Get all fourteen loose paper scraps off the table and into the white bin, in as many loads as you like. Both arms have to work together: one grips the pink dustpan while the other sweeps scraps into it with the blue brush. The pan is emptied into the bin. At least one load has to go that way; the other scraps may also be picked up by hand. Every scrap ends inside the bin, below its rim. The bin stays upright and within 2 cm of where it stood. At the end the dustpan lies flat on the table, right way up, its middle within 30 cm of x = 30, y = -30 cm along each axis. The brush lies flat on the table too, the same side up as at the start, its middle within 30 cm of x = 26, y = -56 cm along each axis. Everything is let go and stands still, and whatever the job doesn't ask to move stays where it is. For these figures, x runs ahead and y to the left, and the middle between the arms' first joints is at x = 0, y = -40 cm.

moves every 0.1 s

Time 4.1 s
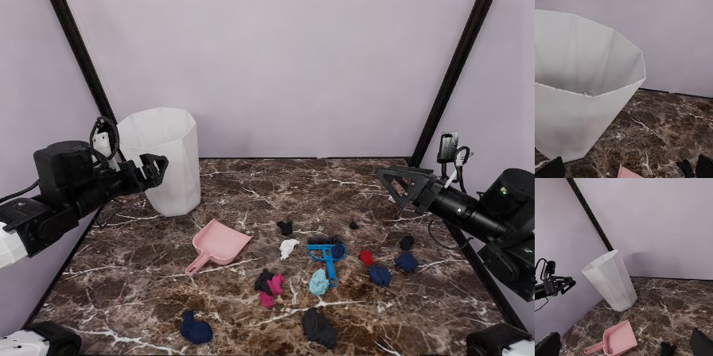C540 R556587358428492569558547566095 L432598378529528591592464482095

L502506502498496501494
L505513504495493503494
L529528505490495506488
L549538506485497509488
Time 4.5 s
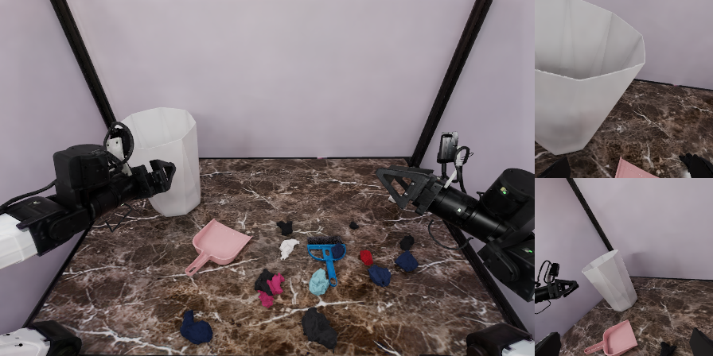C540 R556587358428492569558547566095 L438605378528537589593467484084

L564542507483499511491
L568536509484499511500
L566533510485497511500
L565534509484497512500
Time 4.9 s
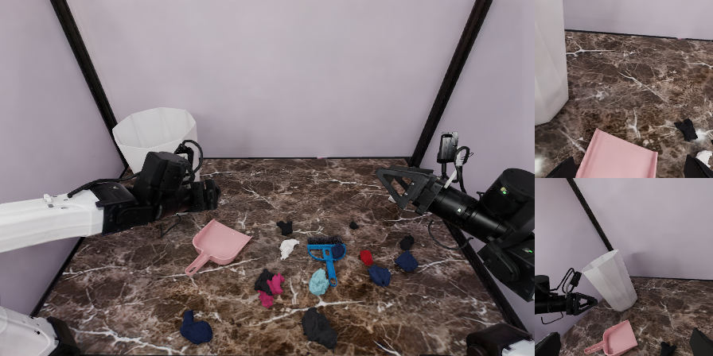C540 R556587358428492569558547566095 L462622379526558577596478484078

L565536508483497513500
L564538506483497515500
L562540505482497516500
L560541503482498517500
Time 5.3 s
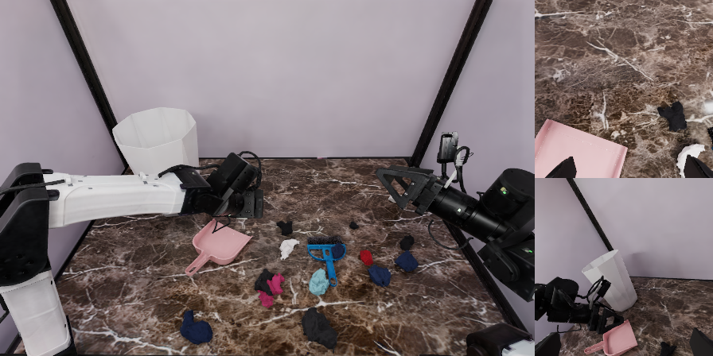C540 R556587358428492569558547566095 L484635381520573565598487484078

L559537504484498515500
L558533505486499513500
L548531507489499510500
L538531509490500507500
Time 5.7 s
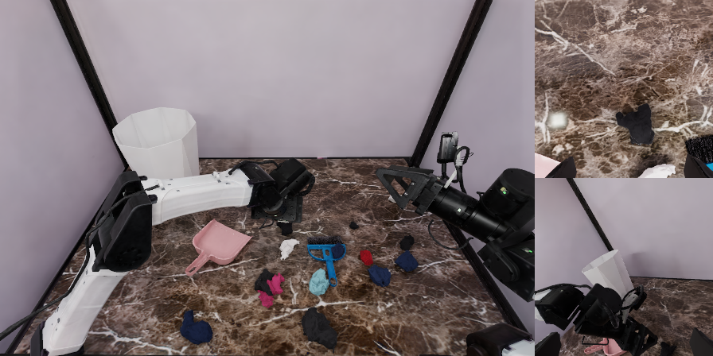C540 R556587358428492569558547566095 L509648385512583554599496484078

L517528505492499507500
L504524504493499506500
L496512499495499505500
L495502499497499502500
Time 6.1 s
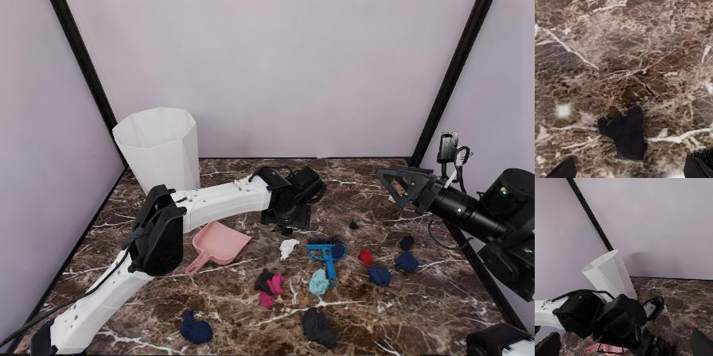C540 R556587358428492569558547566095 L512657386507587549599501484078

L498495499
L499494500
L499493501
L499493501
L499493501
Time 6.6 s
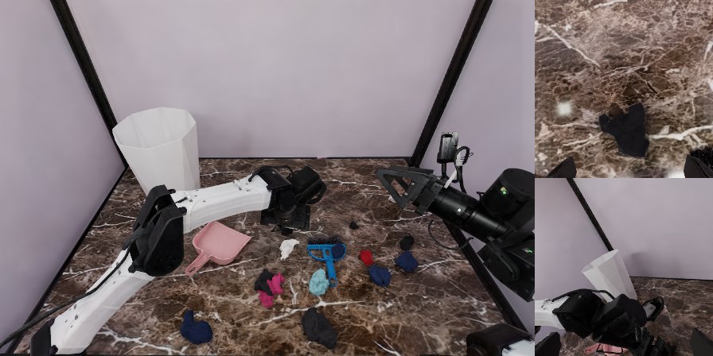C540 R556587358428492569558547566095 L512657386507587548599501484078

L500494502
L499497501
L499498501
hold
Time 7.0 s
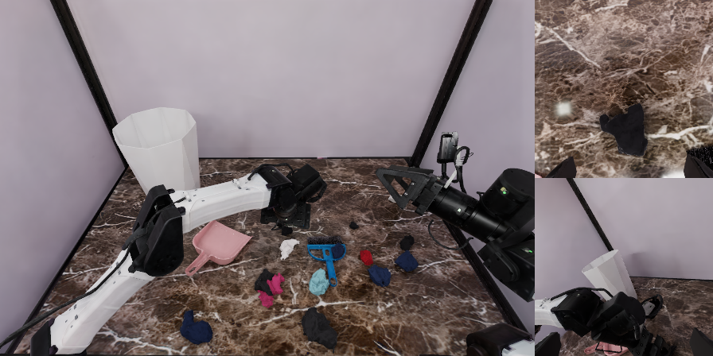C540 R556587358428492569558547566095 L512656386507587548599501485078

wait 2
L500504507501507499505
L500508512502515498505
L499517514502514499500
L501515515503511498500
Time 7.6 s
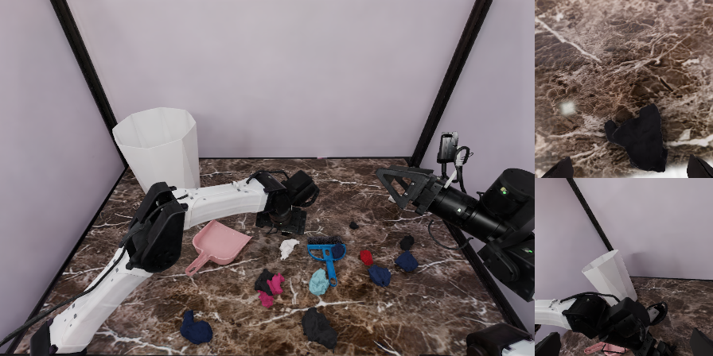C540 R556587358428492569558547566095 L509663387507589545598503478082

L509506514505507495500
L511510509504506496500
L509513504503505498500
L507512504502504499500
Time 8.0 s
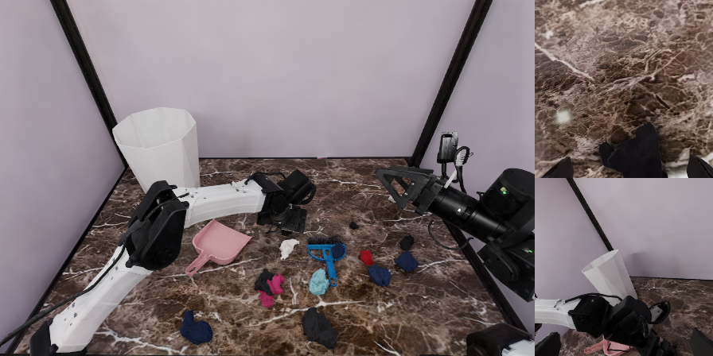C540 R556587358428492569558547566095 L511665391513587548597500475082

L504517502
L501522500
L499525498499502502494
L497527497498502503494
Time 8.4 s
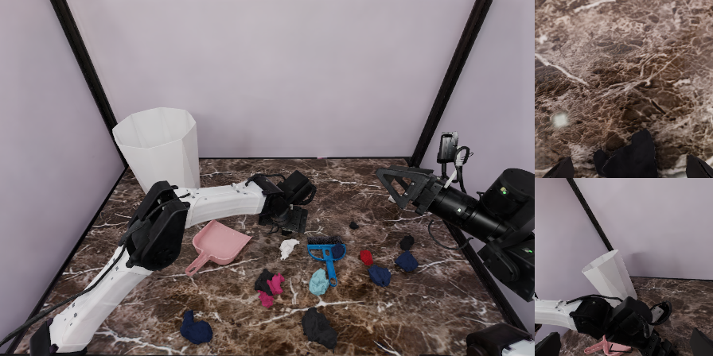C540 R556587358428492569558547566095 L512666391514586549597499474079

L497523497499502503488
L497520498499502502488
L498516498499502502488
L498513498499502502488
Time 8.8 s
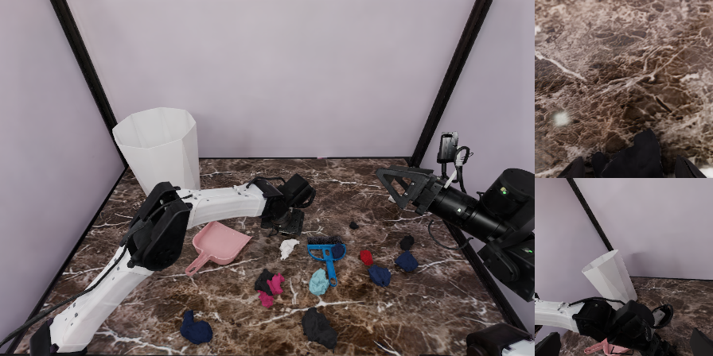C540 R556587358428492569558547566095 L511668391514587548597499474065

L499511499499502502488
L499510499499502502488
L499509499500502501488
L499506499500501501488
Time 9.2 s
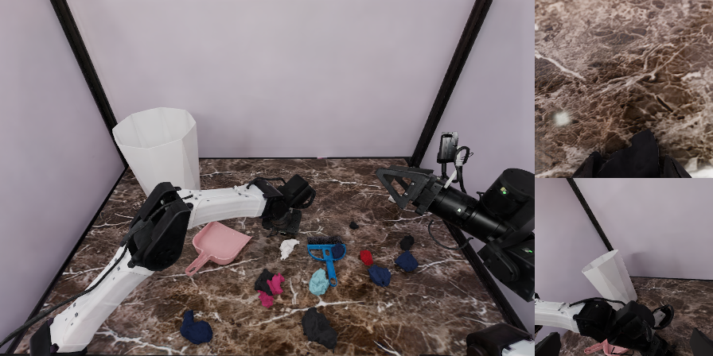C540 R556587358428492569558547566095 L511669391513587548596500473049

L499506499500501501488
L499506499500501501488
L497507498499501502488
L496508496498501503494
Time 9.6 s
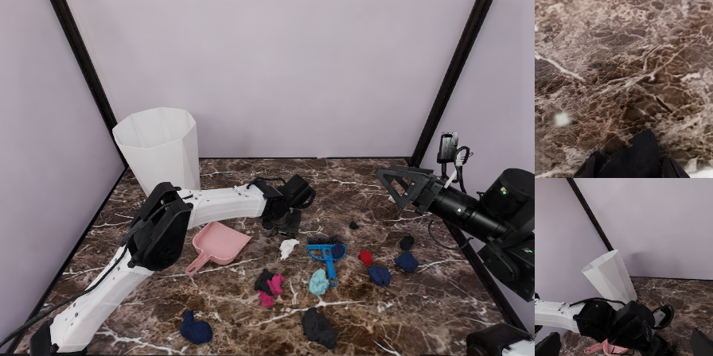C540 R556587358428492569558547566095 L512669391514587548596500473048

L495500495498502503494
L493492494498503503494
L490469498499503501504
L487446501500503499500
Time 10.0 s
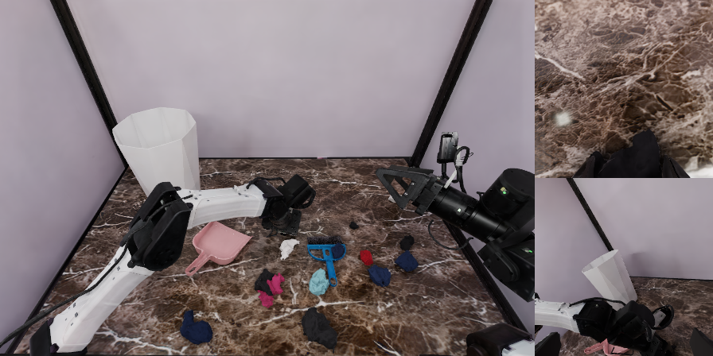C540 R556587358428492569558547566095 L511668391513588547596501472048

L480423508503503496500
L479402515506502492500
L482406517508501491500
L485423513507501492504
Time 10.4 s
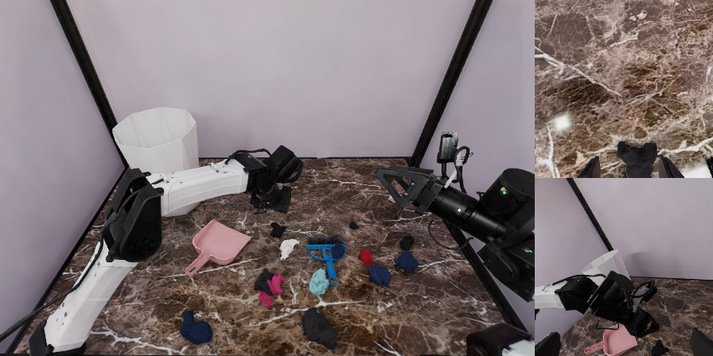C540 R556587358428492569558547566095 L504647396517585550596496473041

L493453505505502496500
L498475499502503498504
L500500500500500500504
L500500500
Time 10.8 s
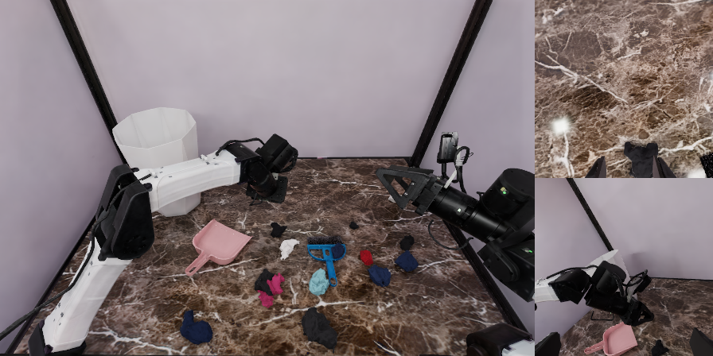C540 R556587358428492569558547566095 L503642397518584551596495473032

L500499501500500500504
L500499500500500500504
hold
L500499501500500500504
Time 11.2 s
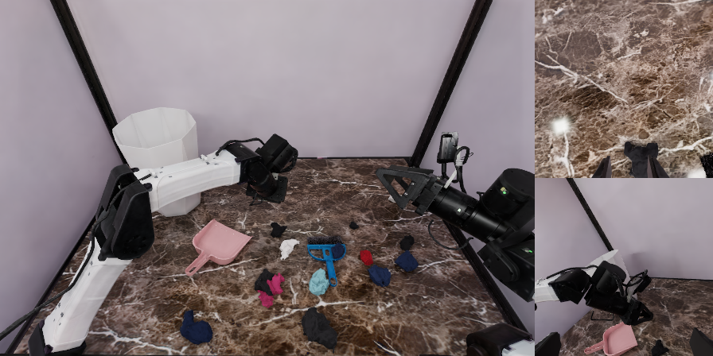C540 R556587358428492569558547566095 L503643397518584551596495473025

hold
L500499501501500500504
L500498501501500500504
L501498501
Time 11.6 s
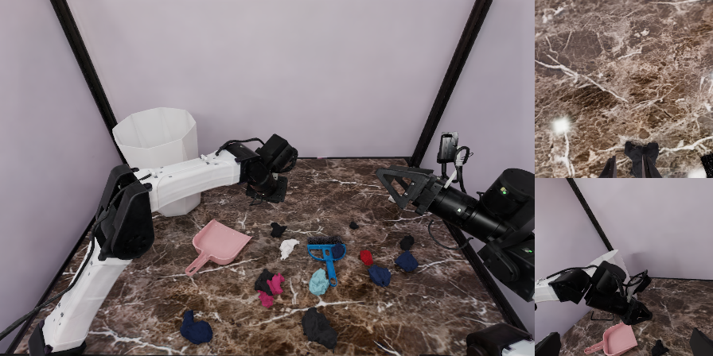C540 R556587358428492569558547566095 L503643397518584551596496473017

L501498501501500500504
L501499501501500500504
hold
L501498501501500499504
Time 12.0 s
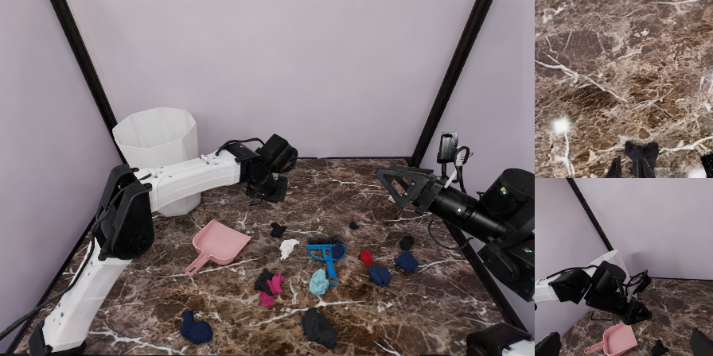C540 R556587358428492569558547566095 L503643397518584551596496473010

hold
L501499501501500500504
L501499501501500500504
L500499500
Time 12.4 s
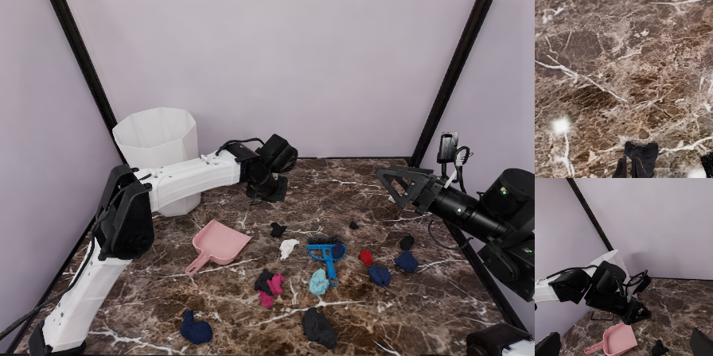C540 R556587358428492569558547566095 L503643397518584551596495473002

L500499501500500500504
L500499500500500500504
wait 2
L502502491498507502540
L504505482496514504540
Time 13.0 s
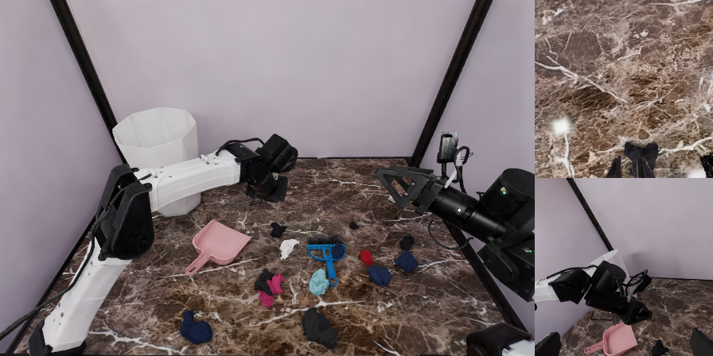C540 R556587358428492569558547566095 L503643397519584551596496472025

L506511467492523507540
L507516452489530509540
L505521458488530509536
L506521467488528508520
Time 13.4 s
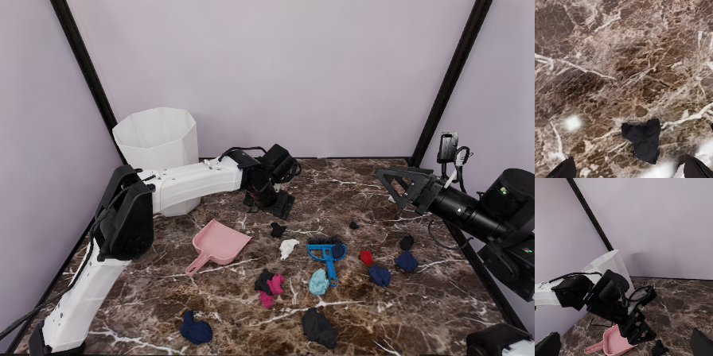C540 R556587358428492569558547566095 L503650390520589540588501452078

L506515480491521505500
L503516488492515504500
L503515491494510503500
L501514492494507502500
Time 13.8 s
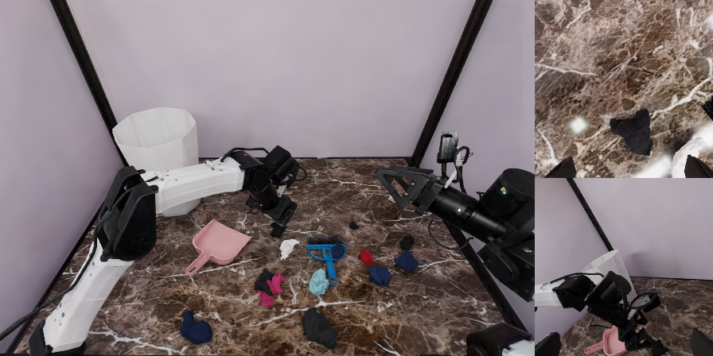C540 R556587358428492569558547566095 L505652387522591534581503441079

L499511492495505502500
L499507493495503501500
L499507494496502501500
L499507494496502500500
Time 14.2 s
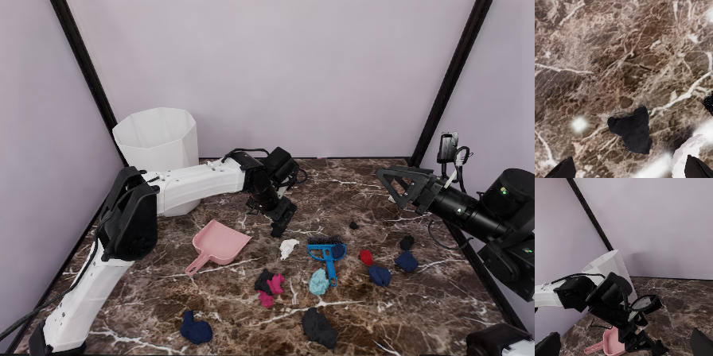C540 R556587358428492569558547566095 L505652387522592533579502439079

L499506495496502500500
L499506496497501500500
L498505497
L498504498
